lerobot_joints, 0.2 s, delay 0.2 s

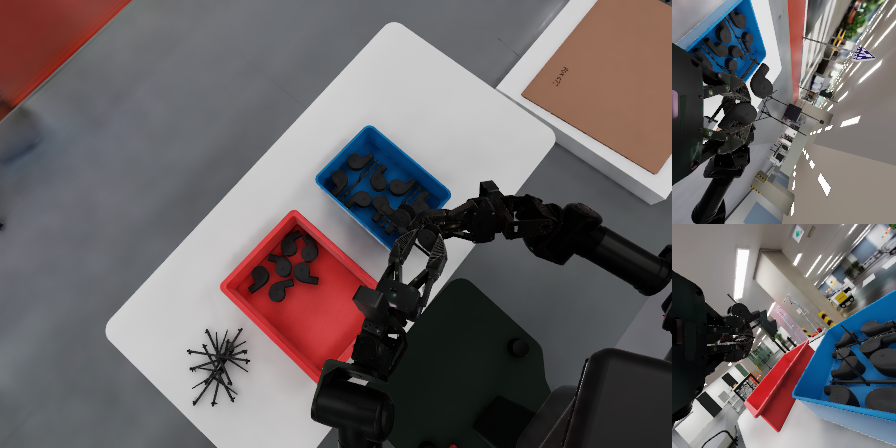R joints 21 -27 -4 -117 -166 23 -31, 422 -131 227, 68 72 -9, -55 43 -72, 3. L joints -22 30 -32 -124 66 44 -10, 388 -121 289, 25 -96 -15, -84 -29 45, 41. Camera 401 112 1098, 16 -16 -97, -75 -66 -2
{"right_j1.pos": 20.6, "right_j2.pos": -27.5, "right_j3.pos": -4.4, "right_j4.pos": -117.1, "right_j5.pos": -165.9, "right_j6.pos": 23.2, "right_j7.pos": -31.4, "right_grip.pos": 4, "left_j1.pos": -21.5, "left_j2.pos": 30.4, "left_j3.pos": -31.7, "left_j4.pos": -123.8, "left_j5.pos": 66.0, "left_j6.pos": 44.1, "left_j7.pos": -10.4, "left_grip.pos": 43}

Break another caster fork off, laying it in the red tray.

{"right_j1.pos": 20.5, "right_j2.pos": -27.5, "right_j3.pos": -4.3, "right_j4.pos": -117.1, "right_j5.pos": -165.9, "right_j6.pos": 23.3, "right_j7.pos": -31.3, "right_grip.pos": 0, "left_j1.pos": -25.1, "left_j2.pos": 27.9, "left_j3.pos": -30.1, "left_j4.pos": -125.4, "left_j5.pos": 71.8, "left_j6.pos": 48.9, "left_j7.pos": -4.3, "left_grip.pos": 32}
